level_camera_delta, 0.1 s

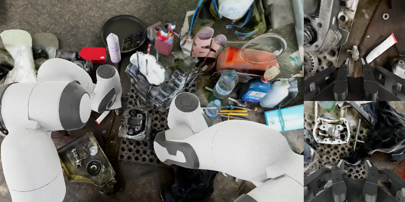R 115 976 275, 1 100 -1, 12 -1 -99, 48. L -155 1129 463, -1 100 0, -98 -1 -19, 24. Camera 1182, 2 92 40, 100 -2 0

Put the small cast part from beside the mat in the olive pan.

R500500500500500500500 L499525499500500500499
